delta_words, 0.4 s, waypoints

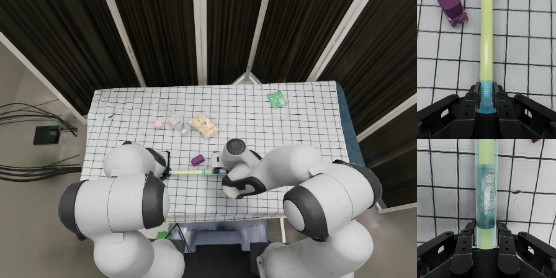R 101 1141 323, 0 100 0, -1 0 100, 26. L -191 1138 319, 34 94 1, 1 0 -100, 16. Camera 1166, 0 92 40, 100 0 0

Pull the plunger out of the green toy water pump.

R right 0 tipaway 0 close 26 L left 63 away 1 tipaway 0 close 16
